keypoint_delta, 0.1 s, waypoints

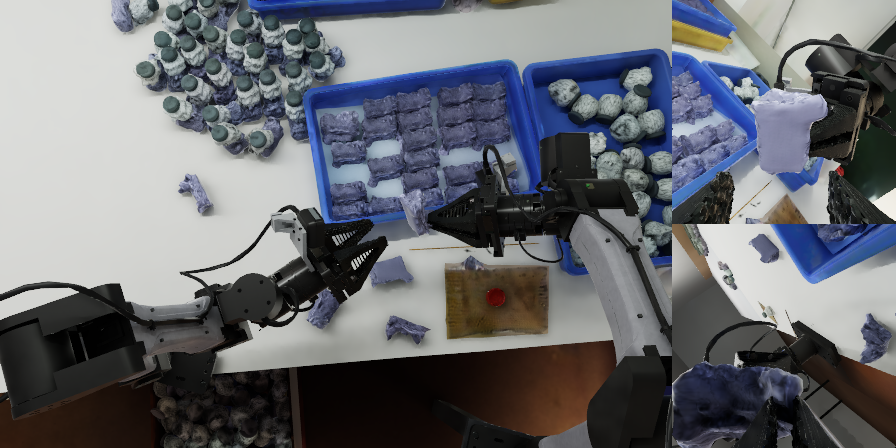R 143 781 172, -92 39 3, 32 78 -53, 10. L 49 763 147, 84 -4 54, 38 -66 -65, 47. Camera 952, 0 98 21, 100 0 0

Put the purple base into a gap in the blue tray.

R503497517524551494525534509 L501516490513565484489550495
